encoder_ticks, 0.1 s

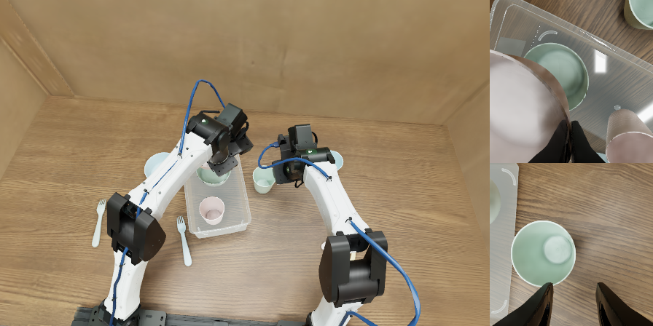R joints 11 107 87 -50 -7 -6, 429 -143 139, 32 19 -93, 33 -94 -8, 34. L joints -28 125 126 -77 -7 23, 427 43 170, 23 1 -97, -75 -63 -19, 4. Camera 19 -40 924, 48 1 -88, 7 -100 2
2171,3266,3043,1484,1964,1979,34,1733,3476,3478,1171,1967,2309,4

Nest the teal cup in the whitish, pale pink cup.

2178,3312,3021,1538,1970,1990,34,1730,3466,3371,1257,1968,2311,0
